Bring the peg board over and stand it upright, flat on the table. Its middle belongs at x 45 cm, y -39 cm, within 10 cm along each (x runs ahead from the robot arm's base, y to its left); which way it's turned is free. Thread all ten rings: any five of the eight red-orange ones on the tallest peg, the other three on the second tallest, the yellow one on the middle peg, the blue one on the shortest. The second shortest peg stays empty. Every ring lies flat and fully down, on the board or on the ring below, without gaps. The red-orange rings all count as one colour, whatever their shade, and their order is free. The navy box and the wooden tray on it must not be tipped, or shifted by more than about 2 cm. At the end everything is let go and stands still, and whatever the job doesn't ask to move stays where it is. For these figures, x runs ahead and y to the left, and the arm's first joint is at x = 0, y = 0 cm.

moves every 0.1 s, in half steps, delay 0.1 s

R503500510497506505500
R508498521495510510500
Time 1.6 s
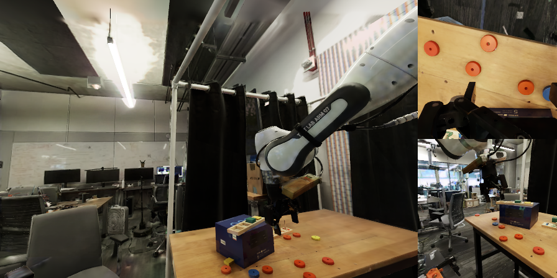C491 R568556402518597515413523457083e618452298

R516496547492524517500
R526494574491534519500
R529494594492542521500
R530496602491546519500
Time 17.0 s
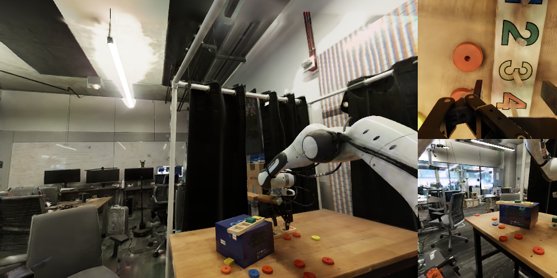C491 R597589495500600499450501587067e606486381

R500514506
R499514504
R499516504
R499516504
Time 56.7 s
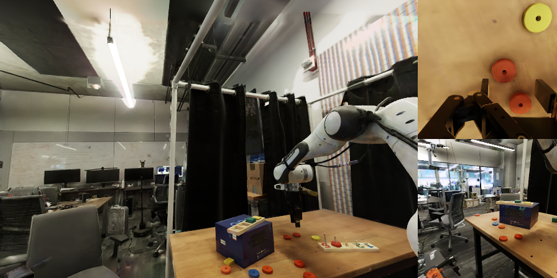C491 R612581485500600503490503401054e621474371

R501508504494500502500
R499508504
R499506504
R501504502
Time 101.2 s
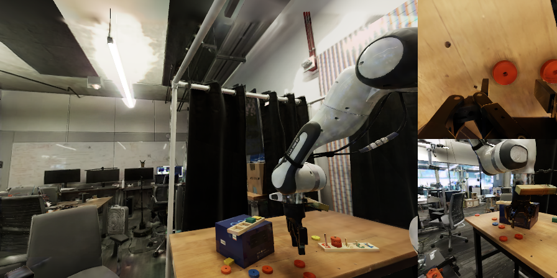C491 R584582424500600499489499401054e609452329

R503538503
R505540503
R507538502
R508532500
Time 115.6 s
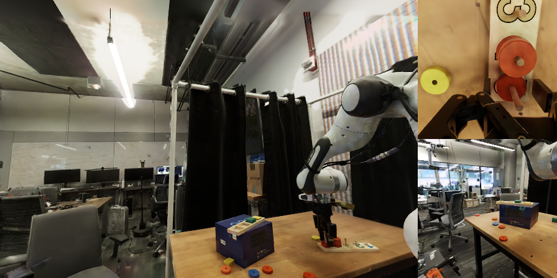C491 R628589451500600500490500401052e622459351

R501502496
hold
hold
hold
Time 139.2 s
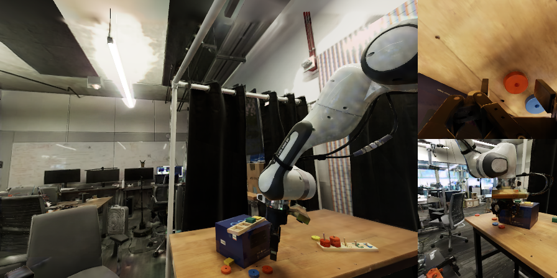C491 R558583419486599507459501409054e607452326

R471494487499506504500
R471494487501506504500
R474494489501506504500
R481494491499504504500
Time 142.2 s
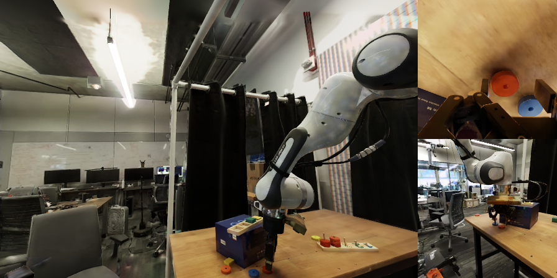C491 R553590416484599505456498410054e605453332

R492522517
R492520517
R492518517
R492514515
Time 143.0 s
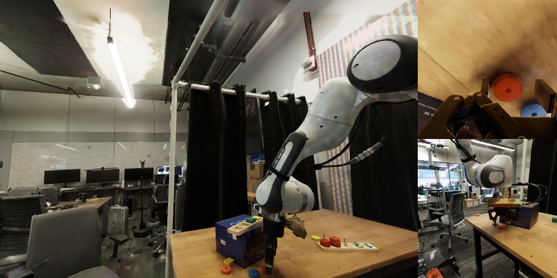C491 R553592416484599506457499410054e605453334

R495506510
R495502506
R497500503
hold
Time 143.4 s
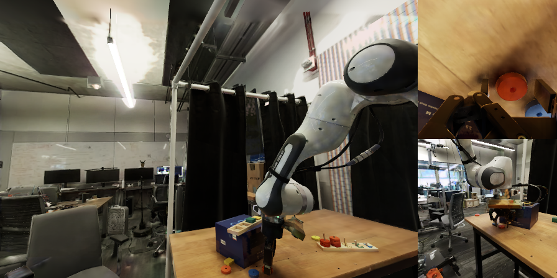C491 R552593418484599507456499410054e604454336

hold
hold
hold
R501498498502500499460
R501498498502500499460
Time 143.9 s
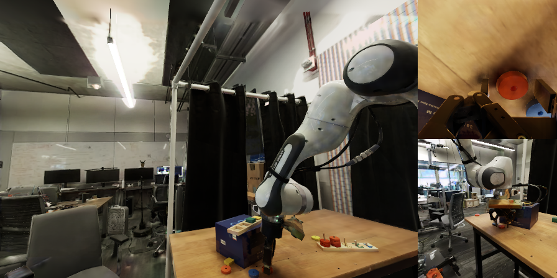C491 R552593418484598507456499410053e604454336

R501498498500500500460
R501500498500500500460
R501500498500500500464
R501500498500500500464
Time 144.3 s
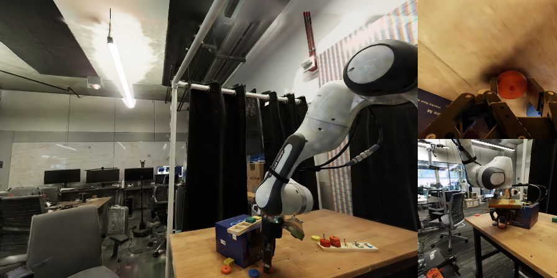C491 R552593418484598507456500410036e604454336

R501500498500500500464
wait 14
R502486499
R506474498
R526452505500498500490
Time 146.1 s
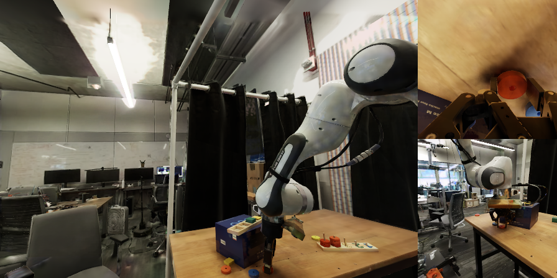C491 R552593418484598508455500410036e605454335

R546432509500494500490
R570434519499490498490
R585444527499486498490
R592458531498484499490
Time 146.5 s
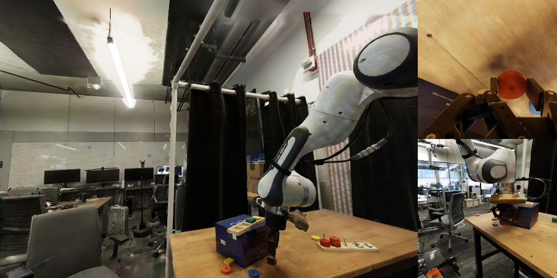C491 R560585421484598509457501410036e606452329

R571476523496486499490
R570482526496486501490
R569482530496486501490
R577478536496484501490
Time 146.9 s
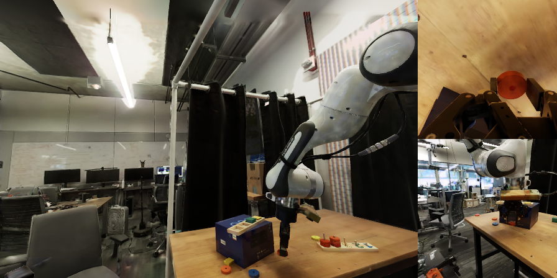C491 R571583424485598508462502408036e609452327

R564478534496486501490
R567476537496486501490
R571476538496484501490
R581476543496484501490
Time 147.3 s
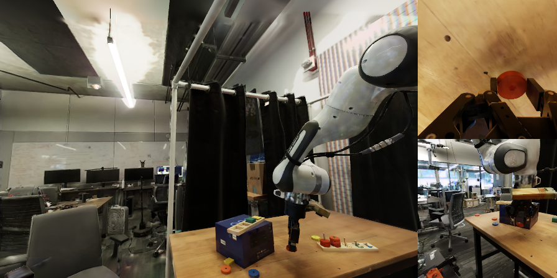C491 R582580428484598507466501406036e611451327

R569480538496486501490
R572482540496484501490
R574484541496484501490
R582484547496482499490
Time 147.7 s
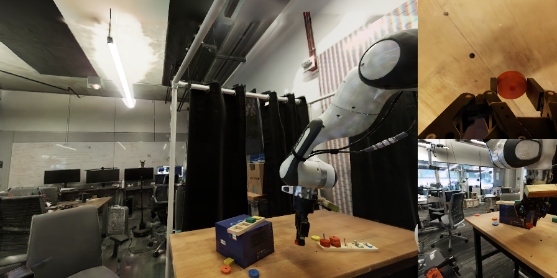C491 R593577432483598507471502404036e613452328

R571488542496484499490
R575490545496484499490
R580492546496482499490
R590492551495482497490
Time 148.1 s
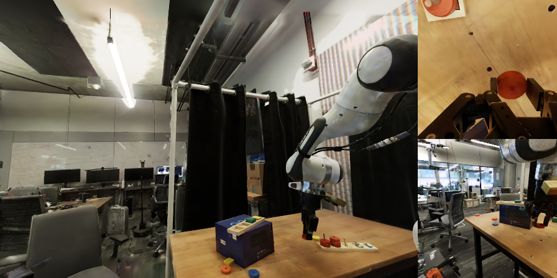C491 R601575436482598507475502403036e614452329

R577494544495484497490
R582494545495484497490
R582494545493484498490
R584494544493484498490
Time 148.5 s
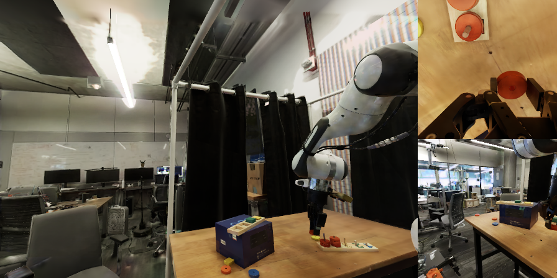C491 R613573442482598506480502402036e616453333

R577496542494484500490
R569504538496486499490
R559510533495488497490
R550512529495488497490
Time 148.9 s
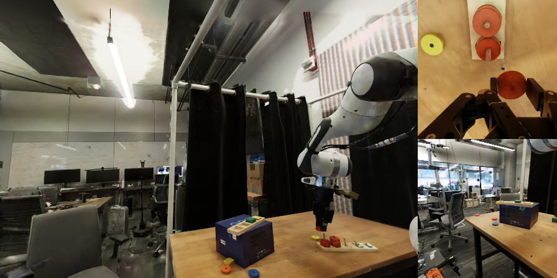C491 R622572446482598505484502401036e618454337

R543512525493490498490
R538512522494490500490
R537510520494490500490
R532508516496492499490
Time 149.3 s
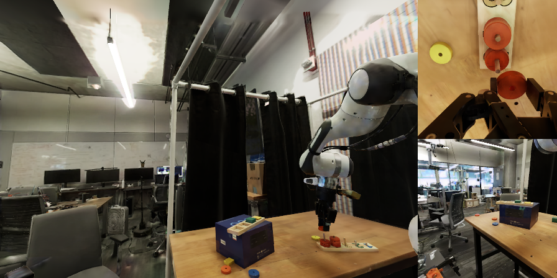C491 R626573448482598504486502401036e619455340

R529512514496492499490
R527514513496494499490
R527518513496494499490
R525514514496494499490
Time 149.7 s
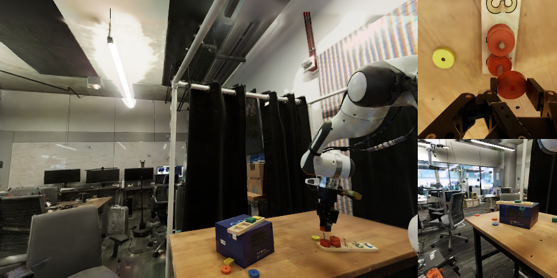C491 R628574449482598504486502401036e620455341

R523512514496494499490
R520508513496494499490
R518506511496494499490
R518506511496494499490
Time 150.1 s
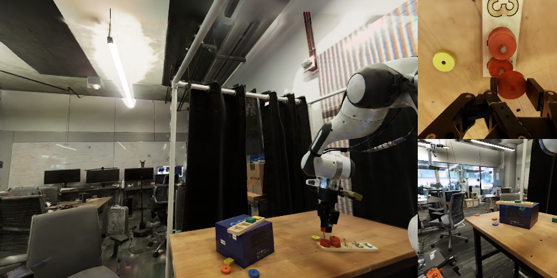C491 R628575449482598504487501401036e620456343

R517506510496494499490
R515506508498494499490
R510506505
R503504503
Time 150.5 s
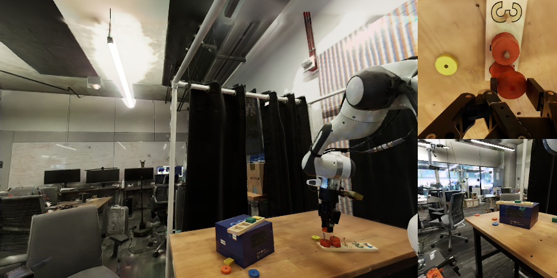C491 R631575450483598502489500401036e621456344

hold
R496498499
R496496499
R499496496
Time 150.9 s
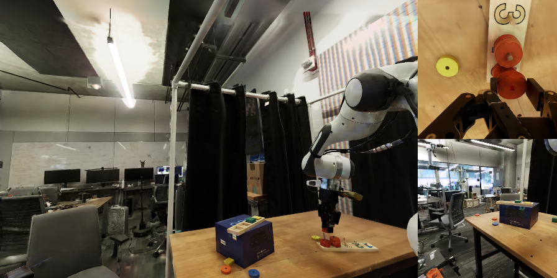C491 R630576451483598502490500401036e621457345

R501498496
R501498496
R501498496
R499498496
R499498496
R499498496
R499498496
R499498496
R499498496
R499498496
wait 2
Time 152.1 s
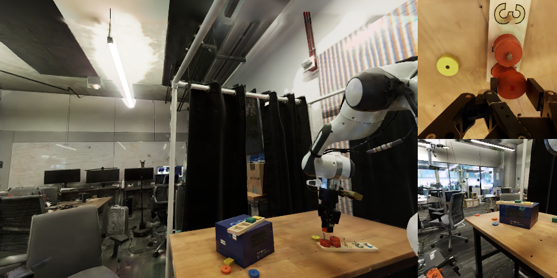C491 R631575451483598502490500401036e621457345

hold
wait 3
R493502504
R487504506
R483506507
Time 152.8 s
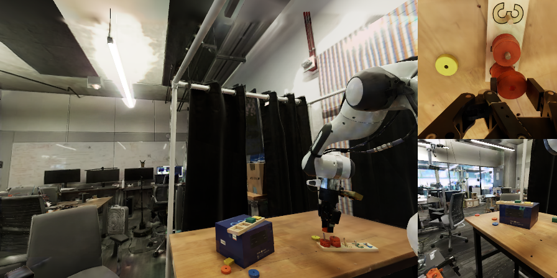C491 R630575450483598502490500401036e621456344

R483506507
R484508509
R484510511
R486512510
